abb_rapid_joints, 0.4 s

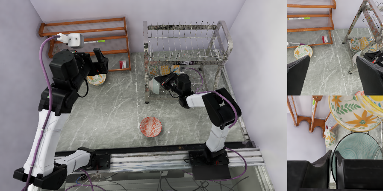R joints 21 107 45 50 -12 70, 435 -67 142, 83 53 -19, 2 -36 -93, 8. L joints -18 65 90 -37 -7 -11, 319 209 448, 96 -21 -19, -18 -97 17, 90. Camera -162 33 973, 50 -2 -86, -4 -100 -1
T_ROB_R: MoveAbsJ [21.3,106.7,44.9,50.4,-11.6,69.6], vmax, fine, tool0;
T_ROB_R: g_MoveTo 8.0;
T_ROB_L: MoveAbsJ [-18.4,65.1,90.3,-37.2,-6.9,-11.2], vmax, fine, tool0;
T_ROB_L: g_MoveTo 90.4;

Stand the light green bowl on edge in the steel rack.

T_ROB_R: MoveAbsJ [21.9,106.5,44.9,48.3,-11.4,68.6], vmax, fine, tool0;
T_ROB_R: g_MoveTo 0.0;
